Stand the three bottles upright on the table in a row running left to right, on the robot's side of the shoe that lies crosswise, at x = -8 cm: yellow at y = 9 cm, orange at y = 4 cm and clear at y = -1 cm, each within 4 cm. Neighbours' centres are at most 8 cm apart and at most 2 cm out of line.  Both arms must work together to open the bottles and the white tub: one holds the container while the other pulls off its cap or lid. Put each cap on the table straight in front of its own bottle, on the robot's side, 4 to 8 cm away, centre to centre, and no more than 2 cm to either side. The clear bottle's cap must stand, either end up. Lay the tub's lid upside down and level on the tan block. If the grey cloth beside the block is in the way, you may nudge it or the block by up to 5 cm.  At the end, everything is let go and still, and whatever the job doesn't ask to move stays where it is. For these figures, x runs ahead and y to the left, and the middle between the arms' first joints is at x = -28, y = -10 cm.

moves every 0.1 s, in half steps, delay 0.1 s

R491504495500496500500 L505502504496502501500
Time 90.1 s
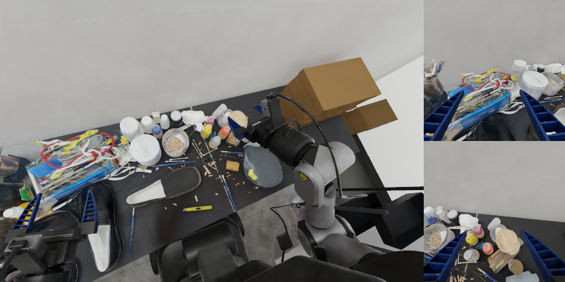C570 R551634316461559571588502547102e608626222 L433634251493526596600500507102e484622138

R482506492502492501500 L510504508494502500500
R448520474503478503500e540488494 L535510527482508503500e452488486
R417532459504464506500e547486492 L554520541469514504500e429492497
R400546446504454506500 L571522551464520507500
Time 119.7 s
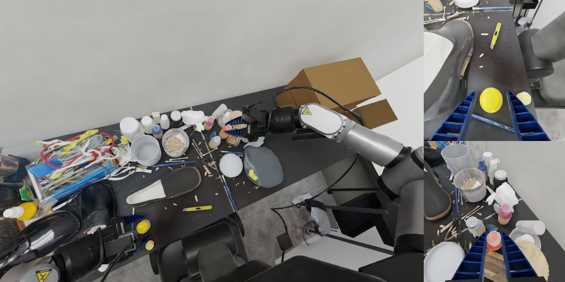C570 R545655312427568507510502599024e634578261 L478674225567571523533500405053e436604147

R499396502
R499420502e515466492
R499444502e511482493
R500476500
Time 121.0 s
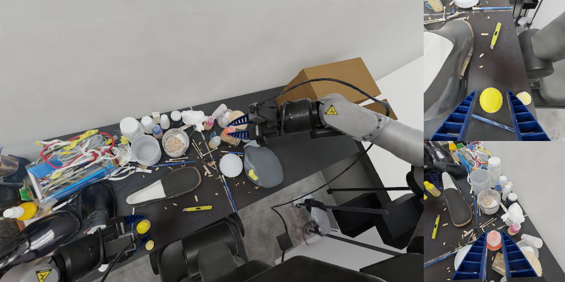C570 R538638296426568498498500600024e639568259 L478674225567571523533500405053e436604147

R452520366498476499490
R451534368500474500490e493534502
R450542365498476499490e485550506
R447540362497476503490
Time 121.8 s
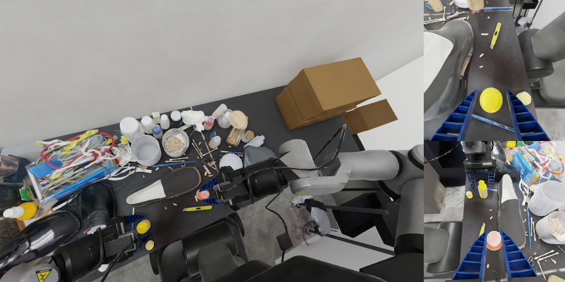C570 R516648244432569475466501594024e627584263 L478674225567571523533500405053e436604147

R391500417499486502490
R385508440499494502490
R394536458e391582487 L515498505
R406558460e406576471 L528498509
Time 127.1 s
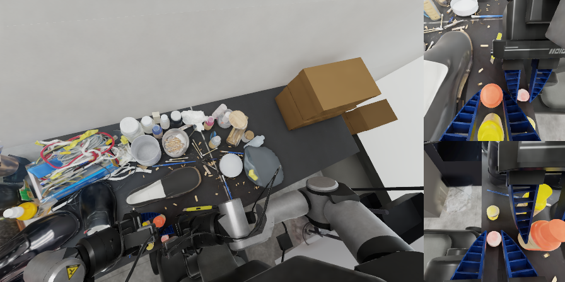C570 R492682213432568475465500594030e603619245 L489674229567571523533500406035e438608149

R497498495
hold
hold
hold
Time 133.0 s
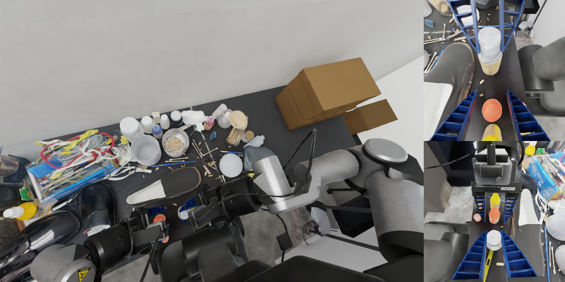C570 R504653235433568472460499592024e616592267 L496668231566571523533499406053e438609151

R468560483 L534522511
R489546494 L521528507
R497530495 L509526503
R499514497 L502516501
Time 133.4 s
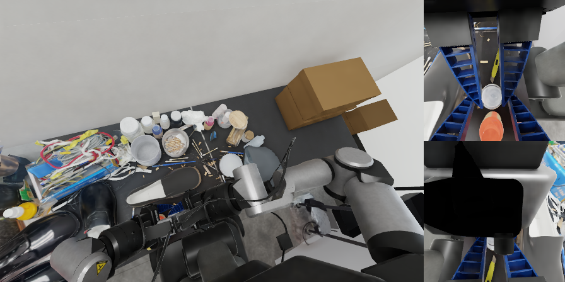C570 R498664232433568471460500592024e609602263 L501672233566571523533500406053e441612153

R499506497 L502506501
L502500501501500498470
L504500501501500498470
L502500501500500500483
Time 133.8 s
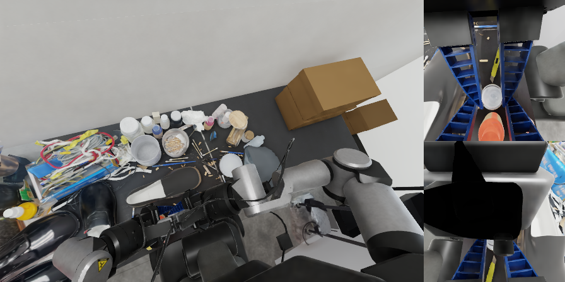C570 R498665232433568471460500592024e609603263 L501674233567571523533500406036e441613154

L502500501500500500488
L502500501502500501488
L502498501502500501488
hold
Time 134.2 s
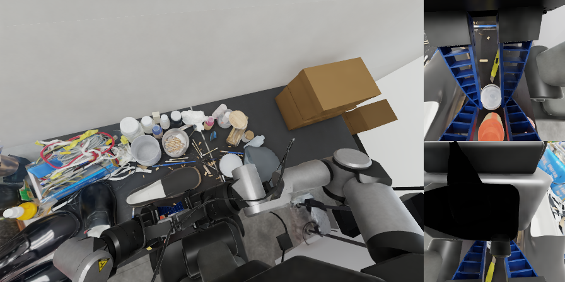C570 R498666232433568471460500592024e609603263 L501674233566571523533500406036e441613153

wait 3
R501494498
R500488500
R500466500
R498446499
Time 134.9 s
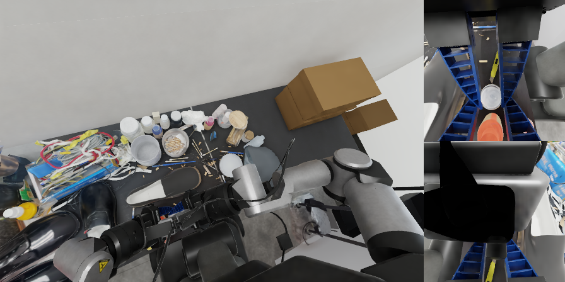C570 R499664232434569471461501592024e609602263 L502673233567570524533500406036e442613153

R494442498 L494506500
R498456499
R503482509
R501496509
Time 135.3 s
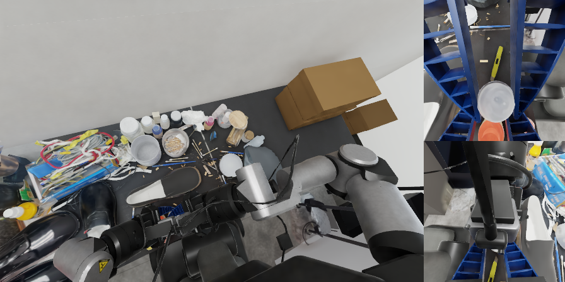C570 R497654231433568470460501592024e609600265 L501674233566571524533501406036e442613153

R503502509
R504502508
R504502508
R503504509
R502502507
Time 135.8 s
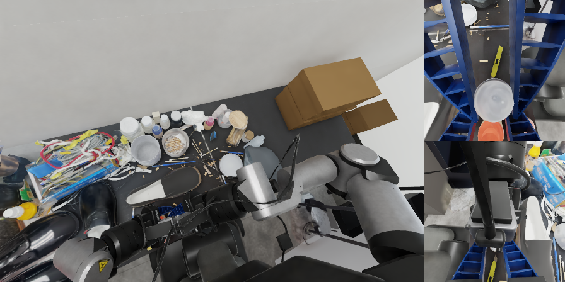C570 R498655231433568470460501592024e609599265 L501674233566571524533500406036e442613153

R501502504
hold
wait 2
R506500487
R512500470
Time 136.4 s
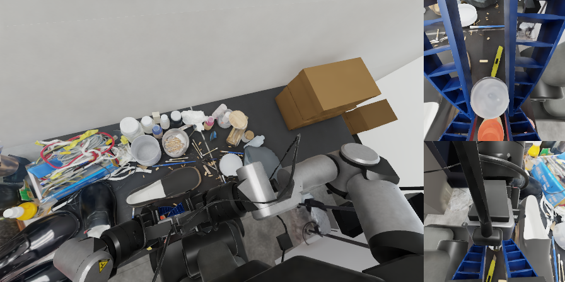C570 R498655232433568471460500592024e610600265 L501674233566571524533500406036e442613153

R525500432
R533500408
R524510422
R513522454496500501490
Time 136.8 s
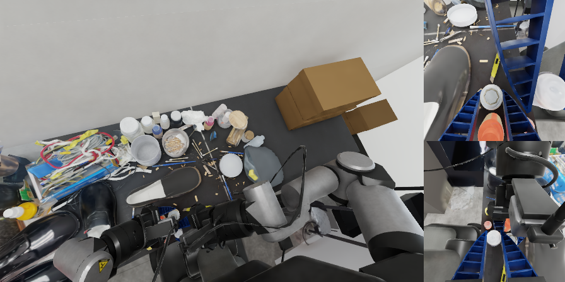C570 R503655221433569472461499592024e612604260 L501674233566571524533500406036e442613153

R506558483497504501490
R501586490496506499490
R504600493497506497490
R503594492498504499490
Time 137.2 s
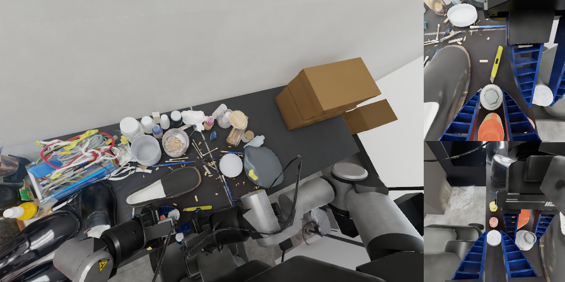C570 R503670218431568474463499593024e615610253 L501674233566571524533500406036e442613153

R504572493
R503550492496504499490e499520472
R498522493498502499514e501514479
R500508494498502499513
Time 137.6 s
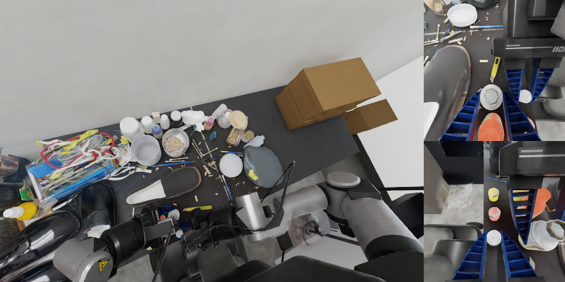C570 R504681217432568475465500594025e615613248 L501674233566571524533500406036e442613153

R497498497499500502510
R497498497
hold
hold
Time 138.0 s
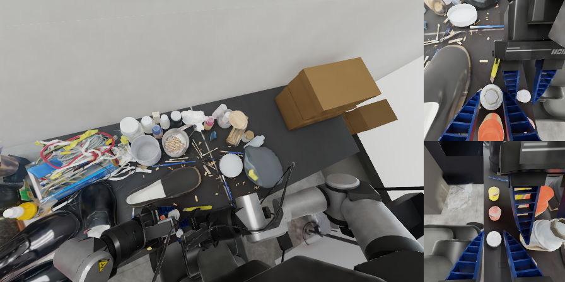C570 R504681217431568475465500594035e616613248 L501674233566571524533500406036e442613153

hold
R518488504
R535478510
R565460526 L500500500500500500518
R585444535 L500500500500500500518
R570446542501500498540 L496478499500500500513
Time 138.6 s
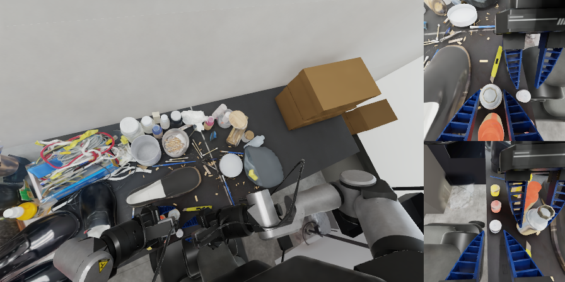C570 R513675220431568474465501594035e623607250 L501674233566571524533500406046e441613153

R547450543503500499540 L492456497
R533446547504500501540 L487428496
R533446547502500501534 L484410492
R530448548502500501521 L480426496502496501500
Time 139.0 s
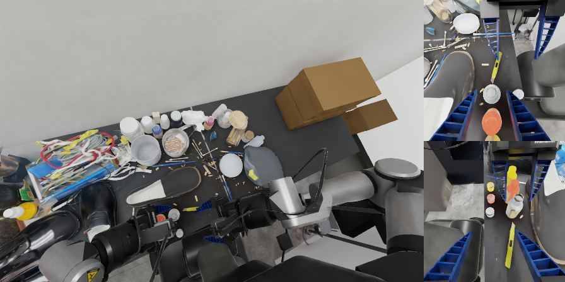C570 R523664228431568474466501594087e632591256 L499663233567571523533500406053e438609152

R530450548502500501508 L481450500503492499500
R524466535 L474462502501476496540
R515480524 L466464508501464496540
R508490509 L463466504501462496534
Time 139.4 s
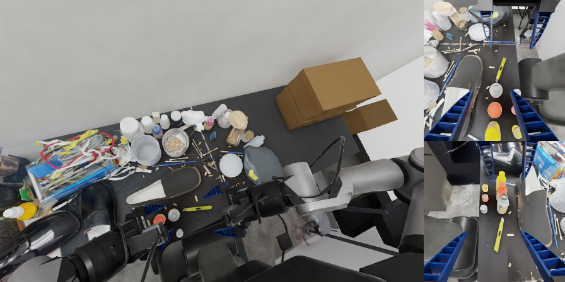C570 R528656235431568474466501594101e636578259 L494651233565569533545500411077e436603147

R503496503 L463464504503460497515
L474474502503472497505
L485486499501484498500
L494494500500492500500
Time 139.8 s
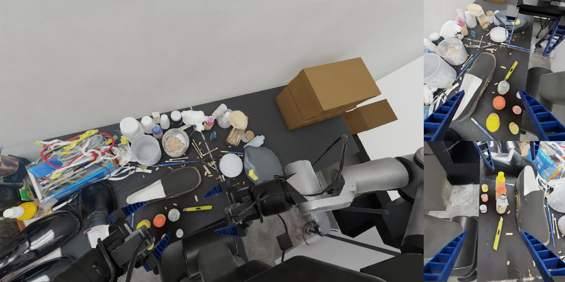C570 R529655236431568474465501594101e637576259 L488646234557567548564500423101e440599136

hold
hold
hold
hold
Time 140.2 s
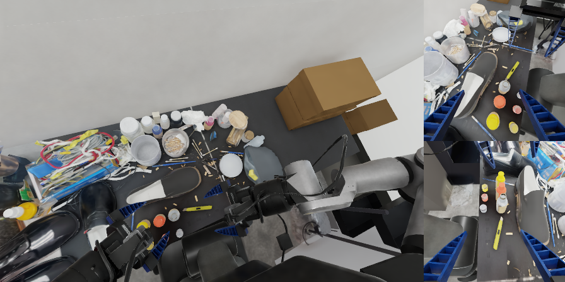C570 R529655236431568474465501594101e637576259 L487645234556567549566500425101e441599135

hold
hold
hold
hold
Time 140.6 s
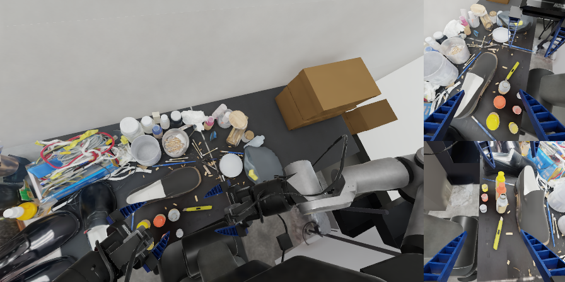C570 R529655236431568474465501594101e637576259 L487645234556567549566500425101e441599135

hold
hold
hold
hold
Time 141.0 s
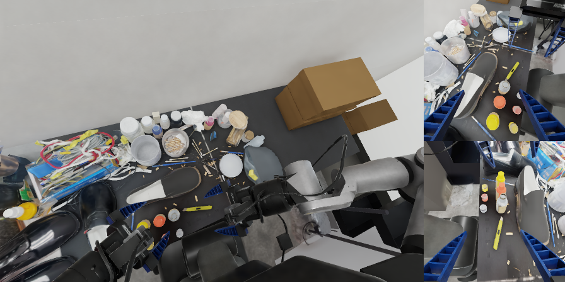C570 R529655236431568474466501594101e637576259 L487645234556567549566500425101e441599135

hold
hold
hold
hold
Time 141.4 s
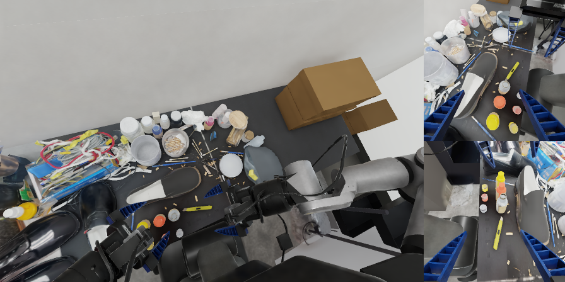C570 R529655236431568474466501594101e637576259 L487645234556567549566500425101e441599135

done
